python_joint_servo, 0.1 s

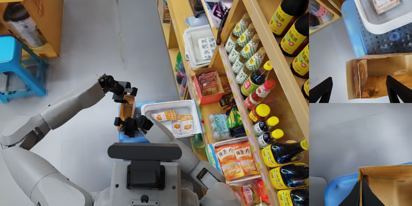R joints -15 -15 49 99 12 -45 49, 422 178 57, 6 69 -73, 99 -12 -3, 3. L joints 63 54 -79 -99 10 23 59, 583 137 170, 8 -40 -91, -96 22 -18, 71. Camera 27 -33 1287, 42 2 -91, 1 -100 -2
right.servo_j([-0.267, -0.255, 0.863, 1.731, 0.207, -0.787, 0.862])
right.gripper.move(0.003)
left.servo_j([1.100, 0.934, -1.377, -1.720, 0.169, 0.396, 1.033])
left.gripper.move(0.071)

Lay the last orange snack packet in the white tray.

right.gripper.move(0.000)
left.servo_j([1.084, 0.977, -1.360, -1.741, 0.177, 0.416, 1.003])
left.gripper.move(0.072)
